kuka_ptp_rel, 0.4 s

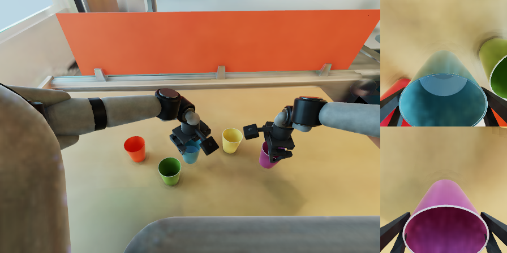R joints -48 58 -66 -112 -8 48 -59, 451 -219 115, 1 0 -100, 100 -9 1, 76. L joints -53 36 -70 -98 -32 3 -72, 472 55 116, 1 -1 -100, -61 79 -1, 77. Torso joints 640. Base. Camera 62 60 634, 70 -1 -72, -1 -100 0

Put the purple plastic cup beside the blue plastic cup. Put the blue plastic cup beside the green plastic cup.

R: GRIP(70.2)
L: PTP_REL {A1 0.65, A2 0.05, A3 -2.68, A4 -6.58, A5 1.54, A6 17.73, A7 -0.62}
L: GRIP(70.3)
